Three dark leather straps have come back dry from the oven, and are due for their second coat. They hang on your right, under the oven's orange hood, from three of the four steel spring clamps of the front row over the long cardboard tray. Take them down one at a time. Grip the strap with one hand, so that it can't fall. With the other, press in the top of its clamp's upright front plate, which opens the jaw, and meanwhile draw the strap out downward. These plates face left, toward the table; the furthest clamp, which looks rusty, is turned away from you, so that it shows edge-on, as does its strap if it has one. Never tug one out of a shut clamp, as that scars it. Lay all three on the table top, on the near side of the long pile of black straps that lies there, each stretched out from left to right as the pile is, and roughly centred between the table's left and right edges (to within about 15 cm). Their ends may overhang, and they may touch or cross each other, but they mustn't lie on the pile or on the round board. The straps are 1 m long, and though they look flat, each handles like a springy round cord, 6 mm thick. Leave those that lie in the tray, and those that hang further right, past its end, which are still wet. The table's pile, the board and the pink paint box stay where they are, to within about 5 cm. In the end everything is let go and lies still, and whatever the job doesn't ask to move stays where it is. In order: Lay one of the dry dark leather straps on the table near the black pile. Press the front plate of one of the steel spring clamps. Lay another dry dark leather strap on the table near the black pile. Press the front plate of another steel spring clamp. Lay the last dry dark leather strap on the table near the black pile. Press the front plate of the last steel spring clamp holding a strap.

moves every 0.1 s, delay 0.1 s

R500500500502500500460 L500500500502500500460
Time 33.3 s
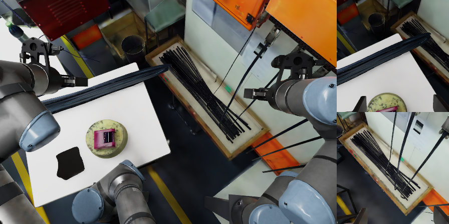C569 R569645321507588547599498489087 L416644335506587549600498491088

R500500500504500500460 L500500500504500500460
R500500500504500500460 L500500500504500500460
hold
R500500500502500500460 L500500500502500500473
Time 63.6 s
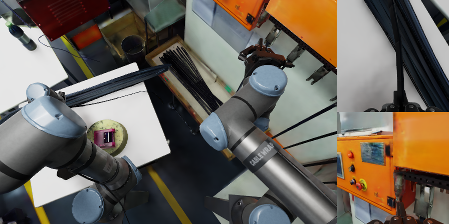C569 R572641371525510596597500475000 L351739351477595519511483598006

L405540476492478494494
L387552462491473492495
L380561449490471491495
L403551456492476493495
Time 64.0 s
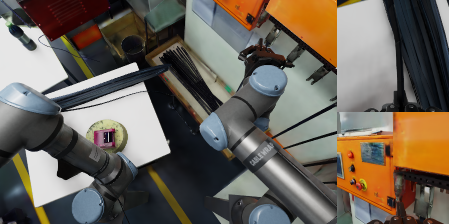C569 R572641371525510596597500475000 L327748346479597509492489599006

L407553451492476493494
L429543457494481494495
L451532468496486496495
L470521478497491497495
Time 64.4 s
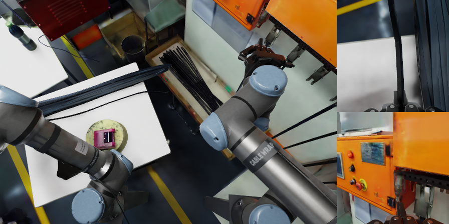C569 R572641371525510596597500475000 L301761334485599498469498595006

L484512487498495498495
L493507493
L497504496
L499503498
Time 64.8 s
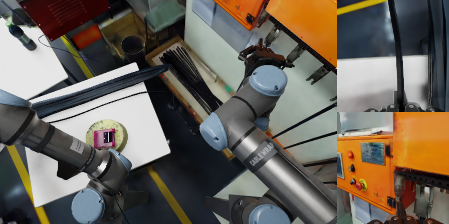C569 R572641371525510596597500475000 L295764330487599495464500593006

L500502499
hold
hold
hold
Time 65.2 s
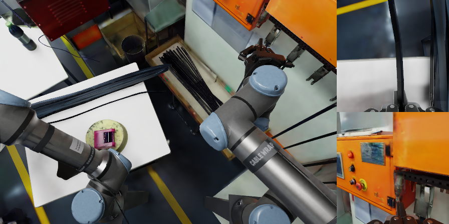C569 R572641371525510596597500475000 L295765330488599494463501593006

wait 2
L501500500501500501540
L501499500501500501540
L501499500501500501540
L500498501500500500540
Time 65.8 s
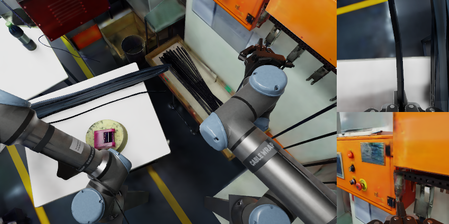C569 R572641371525510596597500475000 L295765330487599494463500593006

L500488500500500500525
L499479500500500500510
L499460500
L499444500
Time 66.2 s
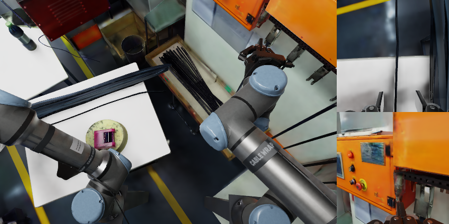C569 R572641371525510596597500475000 L295763330487599495463500593046

L499451501
L499463500
L499478500
L499488500
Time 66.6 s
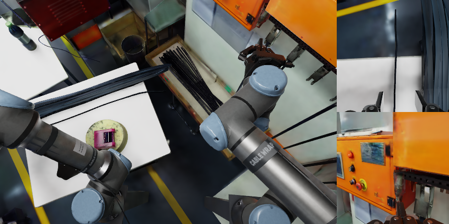C569 R572641371525510596597500475000 L295752330487599495463500593045

L499494500
L499497500
L499498500
hold
